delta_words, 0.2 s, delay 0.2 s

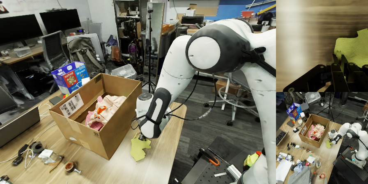R 6 742 504, -2 100 1, -45 0 -89, 9. Camera 760, -3 60 80, 100 5 0

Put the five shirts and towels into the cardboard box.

R up 18 tipaway 0 close 9
